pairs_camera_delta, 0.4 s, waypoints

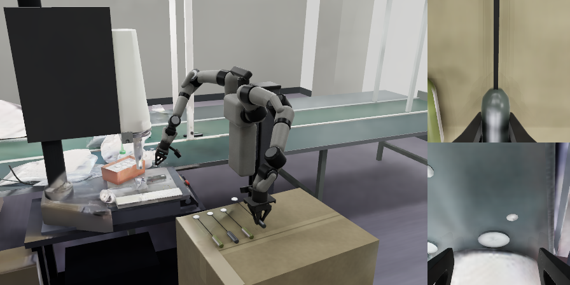R -322 108 2145, -42 86 28, 9 34 -94, 60. L 166 288 1385, 0 94 35, 90 -16 41, 17. Base. Camera 867, 0 -94 -34

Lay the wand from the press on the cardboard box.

R: position x=+1 y=+1 z=+2 grip=-1 | L: position x=-1 y=-1 z=-2 rotation rx=-0.2 ry=-0.1 rz=+0.2 grip=-17 | base forward=+0 left=+0 turn_left=+0.0
